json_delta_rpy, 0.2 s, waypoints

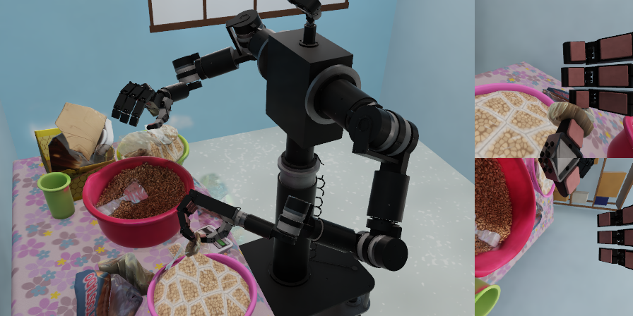R 648 -131 434, -15 99 -6, 92 16 37, 82, tips -29 89 164, -5 175 199, -7 199 174, -6 218 145. L 641 321 261, 25 -58 -77, -91 12 -39, 11, tips -21 -99 156, -32 -119 139, -40 -126 105, -39 -144 80. Base. Camera 1004 1442 1367, -35 -75 -56, -91 42 0

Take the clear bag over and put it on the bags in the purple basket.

{"right": {"position": {"x": 9.5, "y": -26.1, "z": -12.6}, "rotation": {"roll": -8.9, "pitch": -7.1, "yaw": -0.9}, "thumb": {"thumb_x": 0.1, "thumb_y": 0.1, "thumb_z": -0.1}, "index": {"index_x": -0.1, "index_y": 0.0, "index_z": 0.0}, "middle": {"middle_x": 0.5, "middle_y": 0.3, "middle_z": 0.2}, "ring": {"ring_x": 0.6, "ring_y": 0.4, "ring_z": 0.2}}, "left": {"position": {"x": 18.2, "y": 44.7, "z": -16.1}, "rotation": {"roll": 2.8, "pitch": -3.2, "yaw": 4.3}, "grip": 0.08, "thumb": {"thumb_x": 0.2, "thumb_y": 0.0, "thumb_z": 0.1}, "index": {"index_x": -0.5, "index_y": 0.1, "index_z": -0.1}, "middle": {"middle_x": 0.0, "middle_y": -0.6, "middle_z": 0.5}}}
